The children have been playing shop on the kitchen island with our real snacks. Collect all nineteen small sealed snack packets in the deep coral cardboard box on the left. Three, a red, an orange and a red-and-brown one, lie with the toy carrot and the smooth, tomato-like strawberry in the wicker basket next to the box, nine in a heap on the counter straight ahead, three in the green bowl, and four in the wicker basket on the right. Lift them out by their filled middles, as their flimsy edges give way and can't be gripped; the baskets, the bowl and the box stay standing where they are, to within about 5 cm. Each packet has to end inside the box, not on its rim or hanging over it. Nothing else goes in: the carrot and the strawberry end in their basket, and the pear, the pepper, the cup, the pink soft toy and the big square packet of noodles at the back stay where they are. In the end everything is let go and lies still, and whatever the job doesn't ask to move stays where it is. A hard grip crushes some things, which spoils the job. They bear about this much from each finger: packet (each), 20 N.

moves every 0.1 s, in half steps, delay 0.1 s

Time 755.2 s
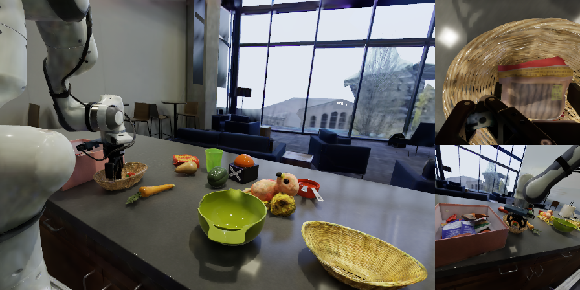C513 R397591450501600494485506599075e405452362

R500500500500500500493
R500500500500500500495
hold
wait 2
R500500500500500500506
R500502500500500500506
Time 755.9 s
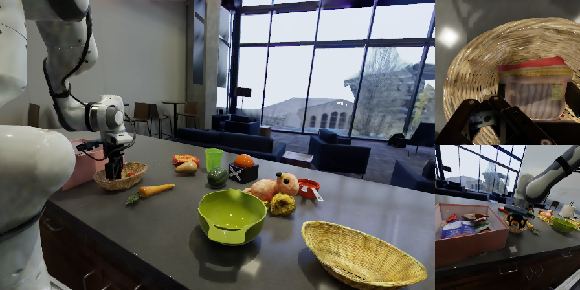C513 R397591450501600494485506599070e405452362

R500500500500500500505
hold
R499500502500500500493
R499500502500500500493
R499500502500500500494
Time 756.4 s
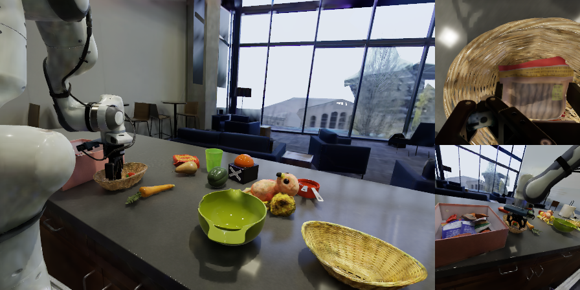C513 R397591450501600494485506599069e405452362

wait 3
R499478502
R499454502
R499418502
R498384499
R498360499
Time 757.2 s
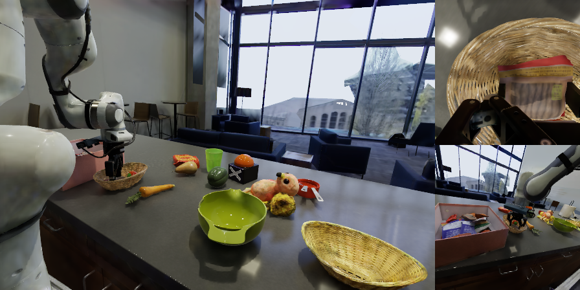C513 R397585451501600494485506599068e406451358

R500348497
R500386494
R501428493
R502468491
R501490493
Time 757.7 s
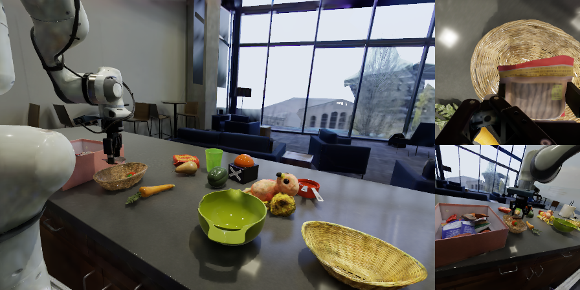C513 R397567451500600495485505599068e407447348

hold
hold
hold
R500496503
R500496503
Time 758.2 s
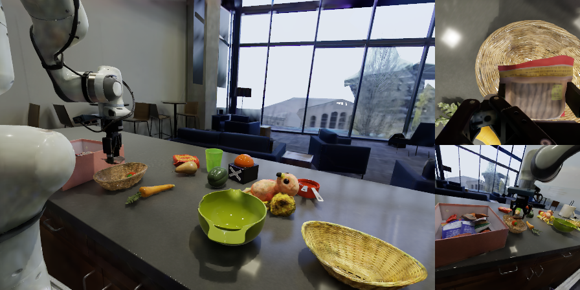C513 R397567450500600494485506599068e407447348

hold
hold
hold
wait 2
R497474500498488499500
R494448500494474498500
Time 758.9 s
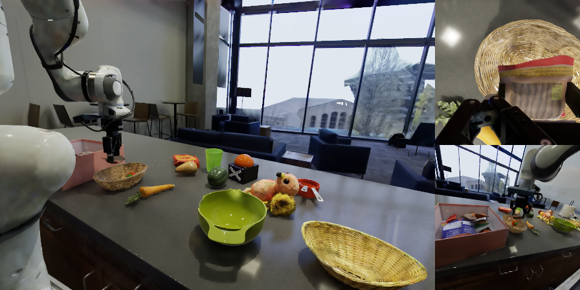C513 R397566450501600494484506599068e407446347

R476426504493460496500
R458414507491450498500
R435430509490446499500
R419448510490446499500
R440474510493460499500
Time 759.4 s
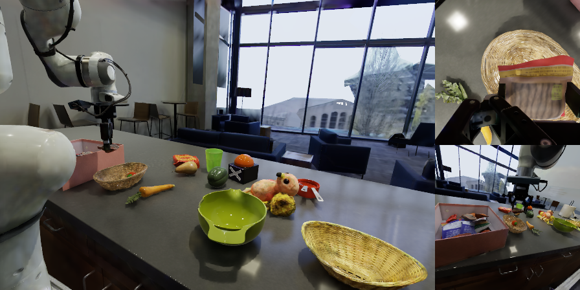C513 R389552450506599489459512590068e406446346

R434494513492460501500
R431508517489456501500
R443512518489464501500
R432512522489462501500
R424512522489456501500
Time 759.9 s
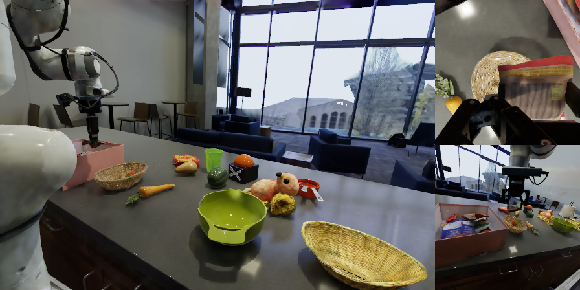C513 R377550451509599486439517578068e403448350

R441510521490464502500
R431508520489462501500
R424508522487458503500
R441508521490464502500
R430510522487462503500
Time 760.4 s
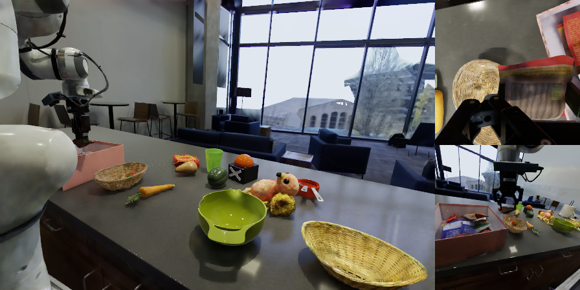C513 R364550452512598482423521561068e399451357

R424512522486458504500
R438510521487464503500
R428520523486462504500
R423528524485456506500
R438526521488466505500
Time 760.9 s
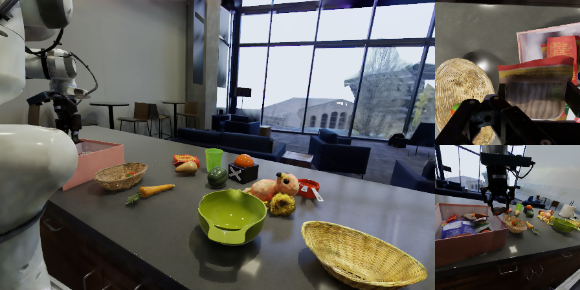C513 R352551453516596478412524540068e394455364

R445548522492476504500
R454564521495486503500
R459574518496492502500
R461572519497494503500
R468566520499496504500
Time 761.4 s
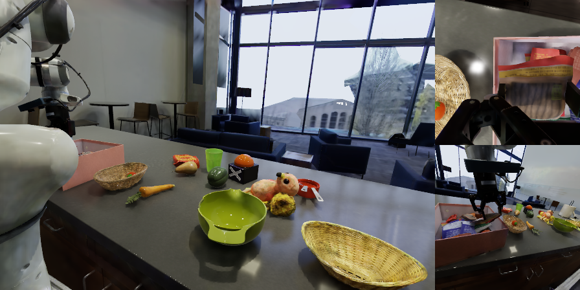C513 R344560454518595475408526531068e390460371

R476558519
R485548518
R487540515
R488536514505498504500
R490534512505498504500
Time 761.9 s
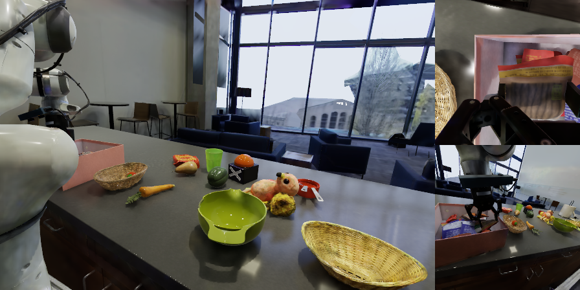C513 R342567455518595475408526530068e388463374

R491534511
R491536508
R492534506
R493528505
R493524505
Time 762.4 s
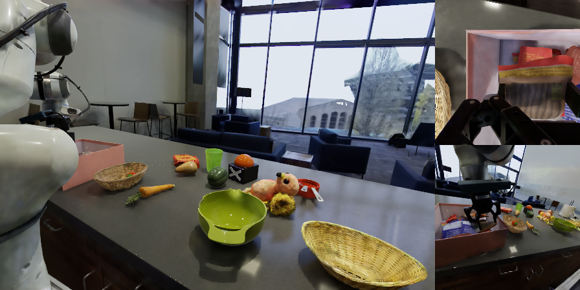C513 R342570456518595475408525530068e388464375

R493518505
R493516505
R495516503
R495516503
R496516502
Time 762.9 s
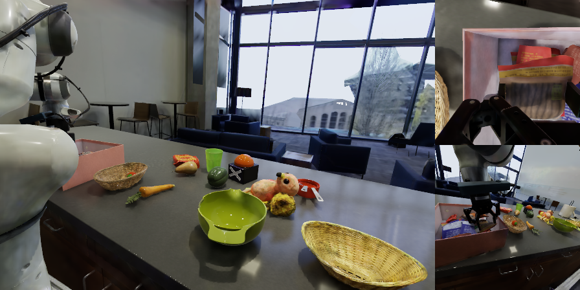C513 R342571456517595476408524530068e388465376

R498512499
R498506499
hold
hold
hold
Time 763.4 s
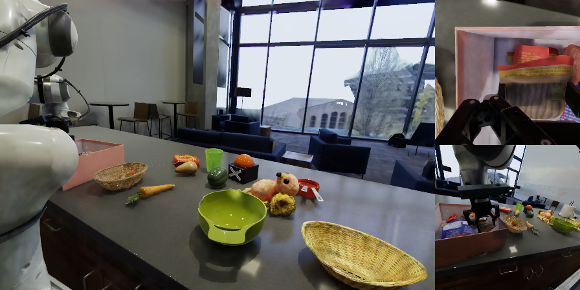C513 R341572456517596476407524530068e388465376

hold
R503504500
R503510500
R503516500
R503520500
R502522501
R502522501
R503522503
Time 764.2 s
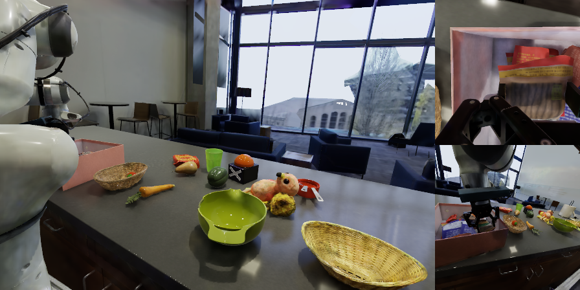C513 R341575456517596477407523529068e388465376

R503522503
R503524503
R503526503
R500500500
R500500500
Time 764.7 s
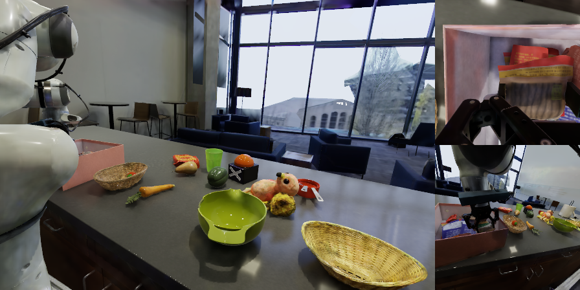C513 R341576456517596477407523529068e387466377

hold
hold
R500498500500500500514
R500498500500500500514
R499490502500500500513
R496480505
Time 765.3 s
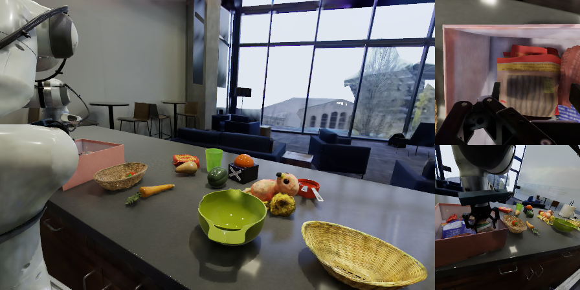C513 R341576456517596477407523529083e387465376

R500456503
R506430502
R526400493
R546380486
R568394478499502502476
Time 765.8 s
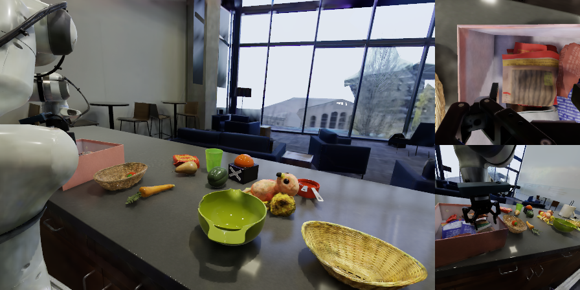C513 R342567457517596478407523530083e389462373

R584414474502504504476
R594440466503506505478
R601468457503508505488
R600486453505508507500
R597496453505508509500
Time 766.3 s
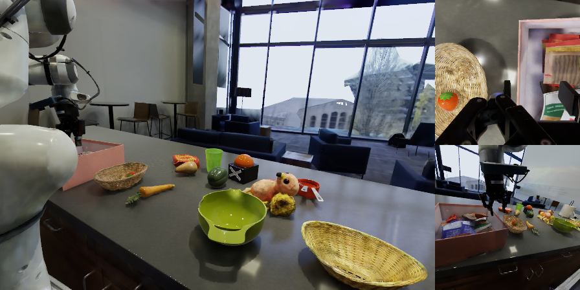C513 R359555455517597481409523535058e395455364

R567500460505506509500
R566500462505506509500
R569500461507508511500
R580500460507508511500
R562498466505506512500
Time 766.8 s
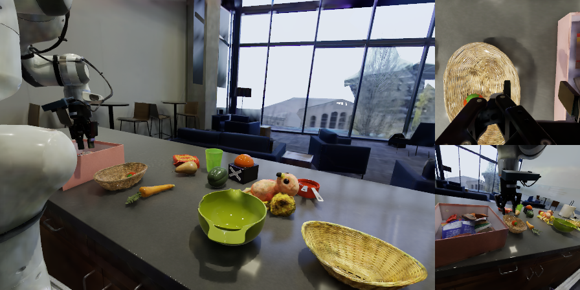C513 R374555451516597484411521540058e401450355

R567496467505506512500
R568496466508508512500
R579498465508508512500
R560498469507506511500
R563498469507506511500
